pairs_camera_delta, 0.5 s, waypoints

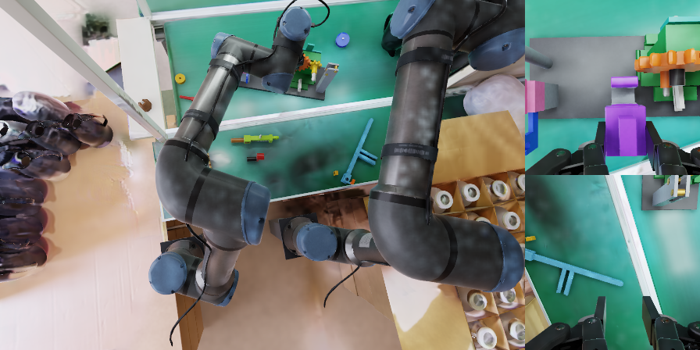R 410 -308 708, -10 15 98, 13 -98 16, 33. L 69 -404 892, -4 -12 99, 99 14 6, 34. Camera 994, 8 -15 -99

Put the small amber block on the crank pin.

R: position x=+0 y=+0 z=+0 grip=+1 | L: position x=+0 y=+5 z=-2 rotation rx=+0.1 ry=+0.0 rz=+0.0 grip=-34
